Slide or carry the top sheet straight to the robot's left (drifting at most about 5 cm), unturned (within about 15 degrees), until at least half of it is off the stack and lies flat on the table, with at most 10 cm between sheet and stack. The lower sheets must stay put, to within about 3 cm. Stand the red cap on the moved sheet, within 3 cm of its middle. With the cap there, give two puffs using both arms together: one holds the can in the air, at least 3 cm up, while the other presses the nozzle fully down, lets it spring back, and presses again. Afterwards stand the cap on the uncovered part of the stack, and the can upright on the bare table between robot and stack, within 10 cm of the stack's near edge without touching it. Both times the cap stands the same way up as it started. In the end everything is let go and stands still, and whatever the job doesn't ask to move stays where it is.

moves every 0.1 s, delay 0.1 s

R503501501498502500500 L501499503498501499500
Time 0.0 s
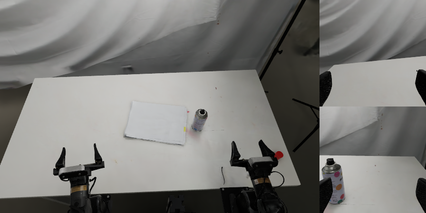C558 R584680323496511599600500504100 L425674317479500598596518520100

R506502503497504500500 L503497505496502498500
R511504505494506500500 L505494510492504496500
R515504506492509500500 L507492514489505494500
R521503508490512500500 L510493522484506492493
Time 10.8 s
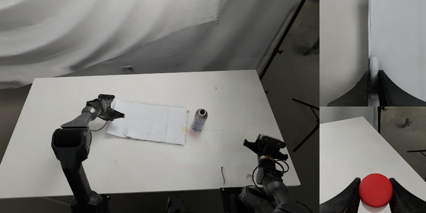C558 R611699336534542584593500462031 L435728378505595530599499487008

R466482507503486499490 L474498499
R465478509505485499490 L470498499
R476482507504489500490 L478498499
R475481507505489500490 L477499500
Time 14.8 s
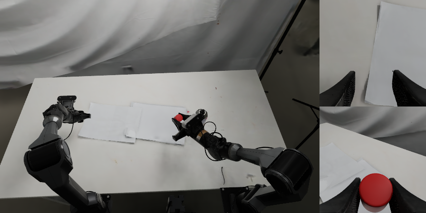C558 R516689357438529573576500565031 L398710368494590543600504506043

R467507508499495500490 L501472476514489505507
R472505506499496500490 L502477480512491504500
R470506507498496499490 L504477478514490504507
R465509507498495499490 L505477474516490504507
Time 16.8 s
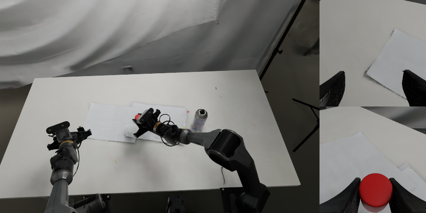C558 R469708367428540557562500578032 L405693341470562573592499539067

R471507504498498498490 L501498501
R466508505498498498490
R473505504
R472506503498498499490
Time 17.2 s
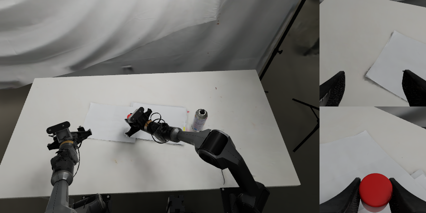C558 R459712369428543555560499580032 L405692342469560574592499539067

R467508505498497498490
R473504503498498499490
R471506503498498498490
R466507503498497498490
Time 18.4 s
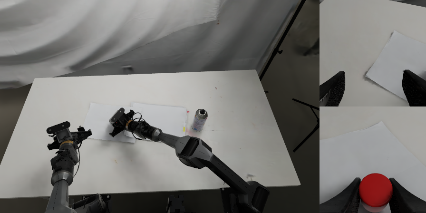C558 R438727374428549549556500583032 L405692342469560574592500539067

R494503499
R494500499
R494500499
R494500498
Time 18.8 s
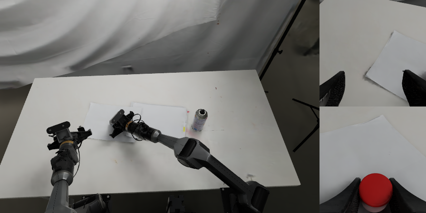C558 R437731375428549549556500583032 L405692342469560574592500539067

R495502498
R496501497
R496501497
R497501497
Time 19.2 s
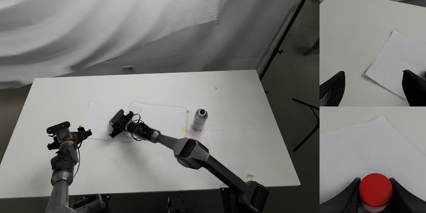C558 R436731375427548549556500583032 L405692342469560574592500539067

R497501496
R498501496
R498500496
R498501496
R498501496
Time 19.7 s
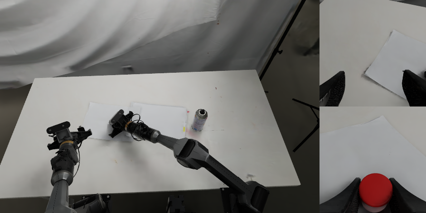C558 R436731375427548549556500583032 L405692342469560574592500539067

R499500497
R500500499
hold
hold
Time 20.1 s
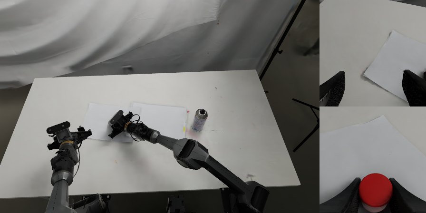C558 R435731375427548549556500583032 L405692342469560574592500539067

R500500500500500500531
R500500500500500500531
R500500500500500500525
R500497502500500501506
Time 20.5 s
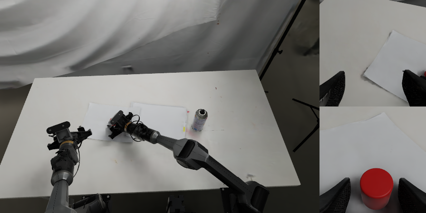C558 R435732374428549548556500583059 L405692342469560574592500539067

R500496502
R500496502
R499496501
R502492499
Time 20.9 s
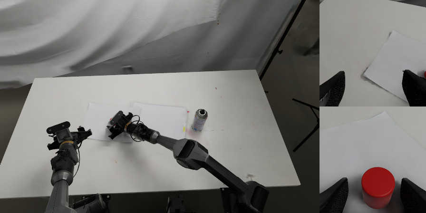C558 R435732374427549548555500583062 L405692342469560574592500539067

R506487497
R515473490
R522459484502500502500
R531450475504500505500
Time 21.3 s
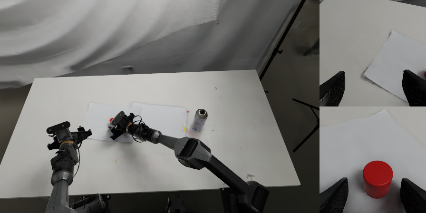C558 R439730371428551547555500583062 L405692342469560574592500539067

R537448470505499507500
R541450467505499508507
R542453464505499508507
R542454463505499507507
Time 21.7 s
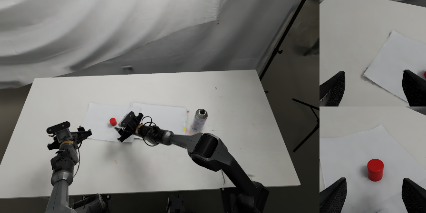C558 R452714362426545549555500583067 L405692342469560574592500539067

R542455462505499507500
R542455463505498507505
R543455464505498507500
R544456464504499507505
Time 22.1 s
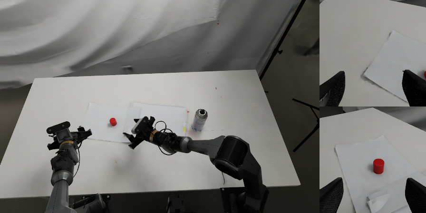C558 R467699349422538550554500584074 L405692342469560574592500539067

R544457462504498507500
R542459463504498507505
R541461465504498506500
R540470472503499505500
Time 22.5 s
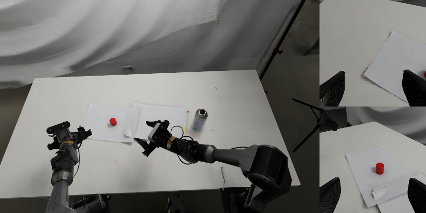C558 R481684338419530550552500585080 L405692342469560574592500539067

R539478478502501504500
R526489487
R528496494501503501505
R535501498500505500505
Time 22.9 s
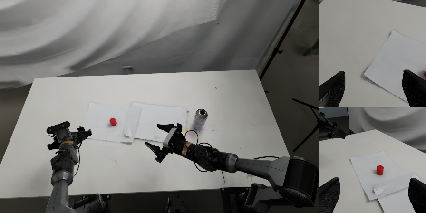C558 R492677330417525550552500585082 L405692342469560574592500539067

R528502500500504500500
R530507506500506499500
R534511510499508499500
R527509509499506499500
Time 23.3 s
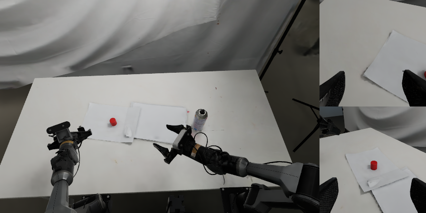C558 R502678330420526554556500583086 L405692342469560574592500539067

R528511510500507499500
R531513512499509499500
R525511509500507499500
R527512511500508499506
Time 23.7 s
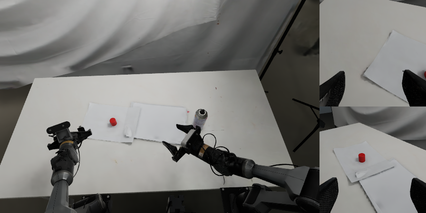C558 R511682333425529560563500578086 L405692342469560574592500539067

R532514513499509499506
R526511511499508500500
R528512511499509500500
R531514512499509499500
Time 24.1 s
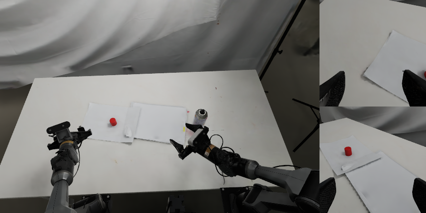C558 R520687337431531566569500572091 L405692342469560574592500539067

R525511510499508499500
R527512510499509499500
R531515511499510499500
R525513509499508499500
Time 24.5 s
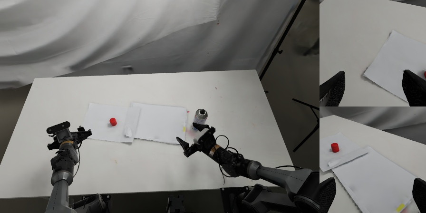C558 R528690341438532572576500565091 L405692342469560574592499539067

R528515510498509499505
R532519511498511499505
R525516509498509499500
R526517509498509499500
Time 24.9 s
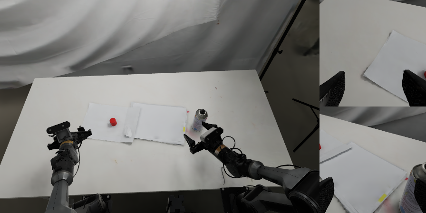C558 R537694344447534578582500557096 L405692342469560574592499539067

R529517510498510499500
R526515508498509499500
R523514507498508499500
R521513506498507499500
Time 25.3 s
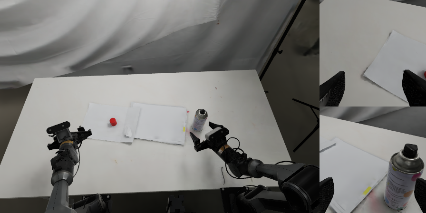C558 R545698347455535582588500548096 L405692342469560574592499539067

R520512506498507499500
R517511504498506499500
R514510503498505499500
R511508501498504499500
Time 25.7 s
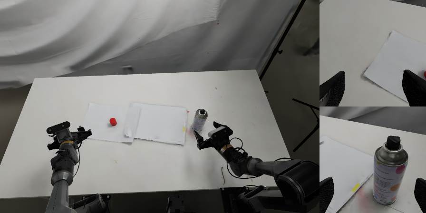C558 R550701350461537584591500542096 L405692342469560574592499539067

R510507501498503500500
R511508501498503500500
R511509501498504499500
R509509501499503499500
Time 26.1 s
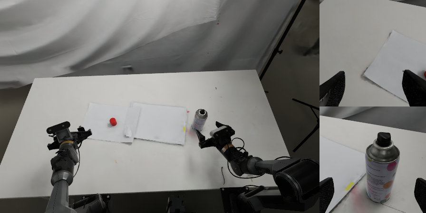C558 R553702351464538585592500539096 L405692342469560574592499539067

R508507501
R507505500
R505504499
R504505498
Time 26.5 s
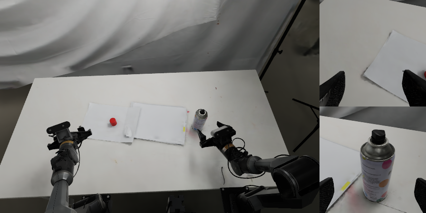C558 R554703351465538586593500537096 L405692342469560574592499539067

R503505498
R503505498
R501503498
R500502499
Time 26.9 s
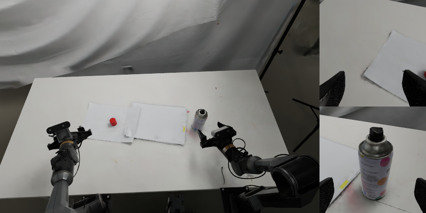C558 R555704351466538586593500537096 L405692342469560574592499539067

hold
hold
hold
hold
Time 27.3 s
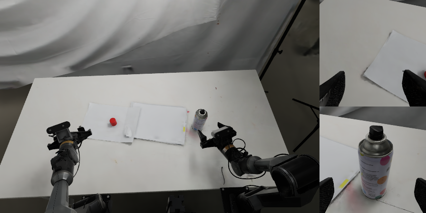C558 R555704351466538586593500537096 L405692342469560574592499539067

R499501504
R497502508
R494505518
R490504529
R488503535502501501500
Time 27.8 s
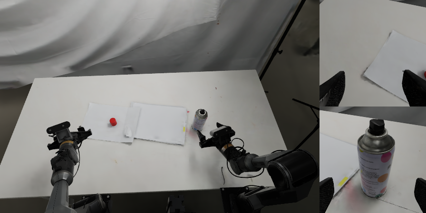C558 R554707353466541585593500537096 L405692342469560574592499539067

R489503534
R492501527
R493500523
R494500520
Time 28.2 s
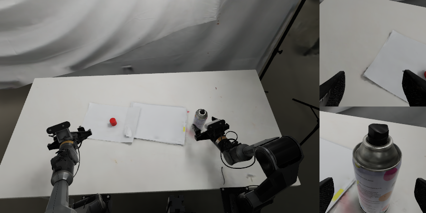C558 R551710362466540585593500537096 L405692342469560574592499539067

R495500519
R496499517
R497498515
R498497513
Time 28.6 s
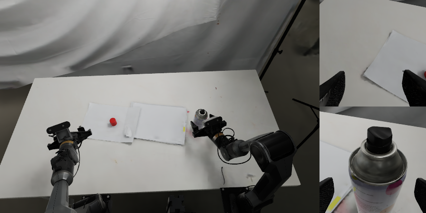C558 R549711367466540585593500537096 L405692342469560574592499539067

R498497512
R497498512
R497498513
R498498510
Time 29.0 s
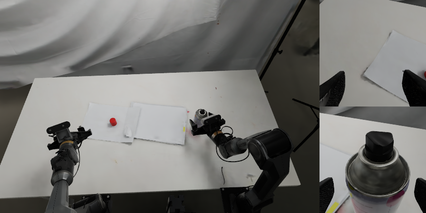C558 R548712369466540585593500537096 L405692342469560574592499539067

R499498507
R500498505
R500498504500501501460
R500497505500501501460
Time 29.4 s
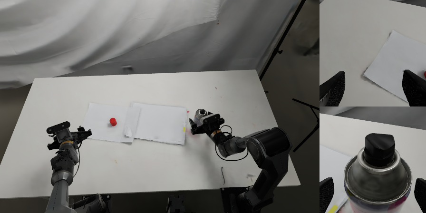C558 R548712370466539585593500537089 L405692342469560574592499539067

R500497505500501501460
R500498504500501500460
R501498502500501500460
R501498501500501500460
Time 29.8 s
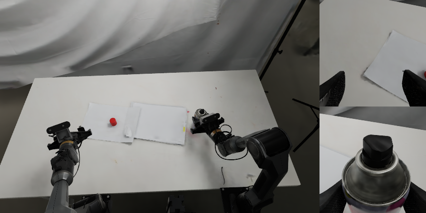C558 R548712371466540585593500537060 L405692342469560574592499539067

R500498501500501501460
hold
hold
hold
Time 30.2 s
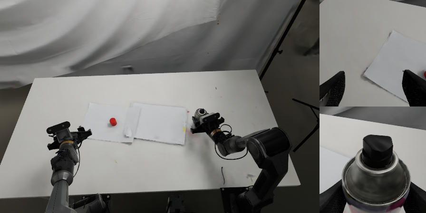C558 R548712371467540586593500536060 L405692342469560574592499539067

hold
hold
R499493500 L505498502501502500500
R499487501 L511496503502504500500
R497473499500500502490 L520493505503507501506
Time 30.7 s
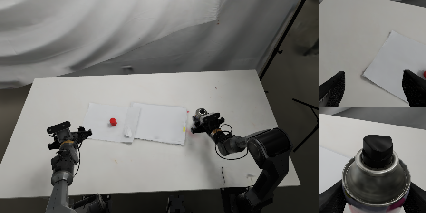C558 R548711371467540585593500536060 L406692342470560574593499538067

R495462497500500504490 L525491507505509501506
R495465497500500505490 L523492506504509501500
R489468491497501511490 L527490506505510502500
R484470485494501517490 L534488506506513502500
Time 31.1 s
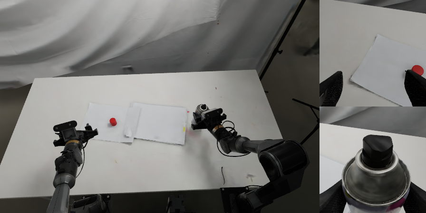C558 R547701370466539585594505535061 L414689344477556579596499528073

R480470480492501521490 L540486505508515502506
R480471479492502523490 L541486503508516501506
R481473477491502522490 L541485501508516500506
R482474476491501522490 L541485499508516500500
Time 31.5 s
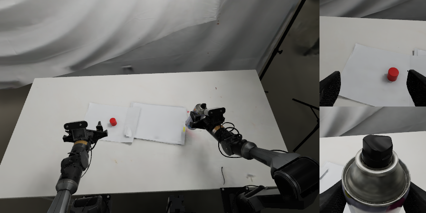C558 R541691364460539583591529531061 L427685346490549587599500511079

R484475475490502522490 L541485497508516500505
R485476474489502522490 L541485495508516500500
R487478473489501521490 L541485492508517499500
R488479473488501521490 L541486490508517499500
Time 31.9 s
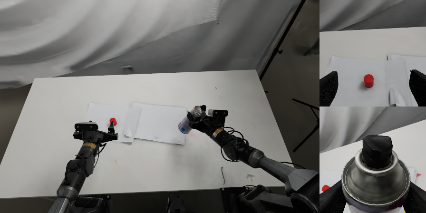C558 R536683356453537580581553523061 L441680345507541591600499493085

R490479472488502521490 L540486487509517498506
R490480471488501520490 L539485486509517498506
R492481470487501520490 L538485483508517498506
R494482470486501521490 L538485482508517498500
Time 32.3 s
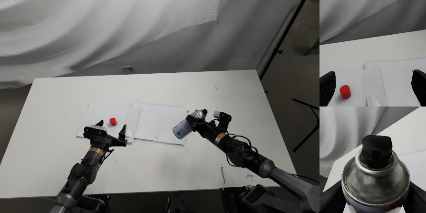C558 R533675346446536576566574512061 L455675341525532591597499474091

R496484470486501520490 L537485479508517497500
R497485470486501519490 L537486478508517497500
R498487469485501519490 L536486476507517496505
R499488468484501518490 L536487476507518496505
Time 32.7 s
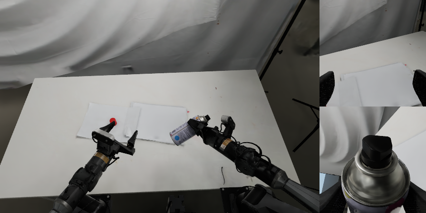C558 R531669336439534571547588499061 L468671334543523587590499456094

R501490468484501518490 L536487475506518496500
R502491469483501517490 L537488475506518496500
R503493473485501515490 L537489474505518497500
R504496477487501511490 L536490473505518497500
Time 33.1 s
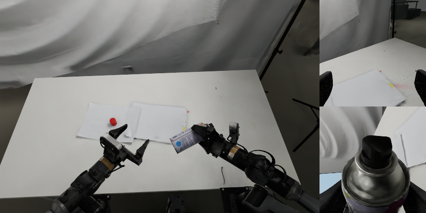C558 R532664326432533565526594480061 L480666326562515577578499438098

R503498486493501506490 L523493483503511498500
R502499490495501504490 L523494482502511497500
R502498491496501504490 L527495479502513497500
R502499494498500502490 L531495474502515497500
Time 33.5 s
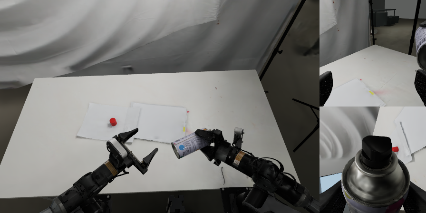C558 R533662320429532563516594470061 L489663319574509567567500426098

R501500497 L529495475502515497500
L522497481501511498500
L517497484500509498500
L516498484501508499500
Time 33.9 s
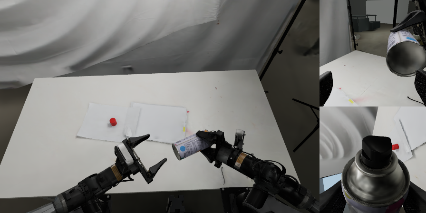C558 R533662319429532562514594468061 L498661311584504555555499416098

L514497486501507499500
L512498489501506499500
L509498492501505499500
L508498494501504499500
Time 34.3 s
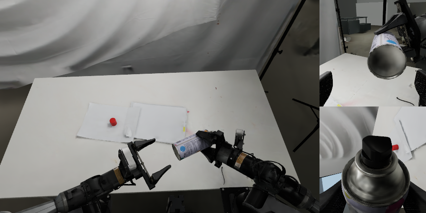C558 R533662319429532562515594469061 L502661306588502548548499412098

L508499493500504500500
L508499492500504500500
L508499492500504500500
L507499494500503500500
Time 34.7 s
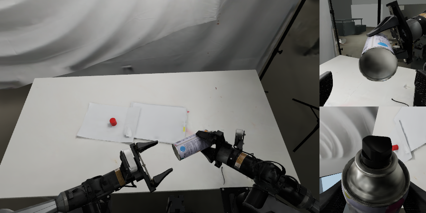C558 R533662319429532562515594469060 L503660304590501544544499410098

L505499498
L504499500
L503499501
L503499501
